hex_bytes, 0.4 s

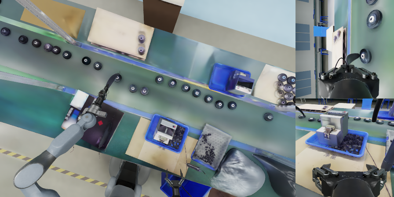R 208 985 -511, 2 58 81, 100 1 -4, 103. L -307 927 145, 28 42 86, -12 91 -40, 10. Camera 1082, 0 100 5, 100 0 0

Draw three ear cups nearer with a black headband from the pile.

80080080080080080000080B8776847FD807801FFF
